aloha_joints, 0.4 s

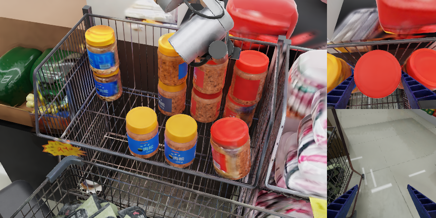R joints 2 -9 2 -121 -13 55 -96, 441 -212 225, 81 14 -56, 17 -98 2, 103. L joints 2 81 -18 -86 41 87 -40, 137 711 243, -36 68 -64, 88 48 0, 87. Camera 593 70 792, -50 50 -71, 70 71 0
[0.037, 1.417, -0.320, -1.499, 0.724, 1.524, -0.691, 0.84, 0.039, -0.154, 0.037, -2.113, -0.222, 0.967, -1.670, 1.00]

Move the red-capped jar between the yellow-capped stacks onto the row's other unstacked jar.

[0.023, 1.397, -0.333, -1.481, 0.707, 1.518, -0.689, 0.69, 0.039, -0.154, 0.037, -2.113, -0.222, 0.967, -1.670, 1.00]
